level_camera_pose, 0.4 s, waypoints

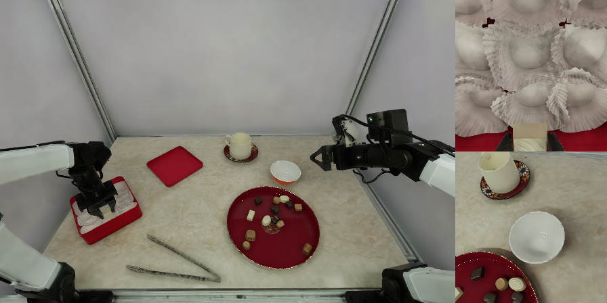R 293 429 489, -38 62 69, 92 17 35, 90. L -389 592 410, 1 100 -1, 78 0 62, 27. Camera 666, 0 64 77, 100 1 0
R573607372462562569592517535090 L403648352501600499578500562027

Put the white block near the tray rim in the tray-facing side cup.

L403658353500600499579501562023
